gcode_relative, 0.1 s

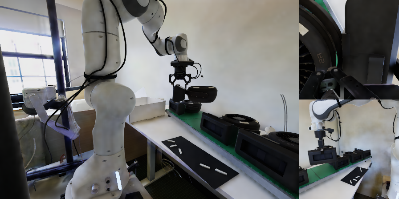R 515 186 293, 0 -4 -100, -73 68 -3, 78. Camera -75 -438 381, 48 85 -20, 87 -49 1

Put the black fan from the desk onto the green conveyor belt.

G91 G1 X8.9 Y-6.9 Z-0.6 A-0.2 B0.0 C4.4 S64.7
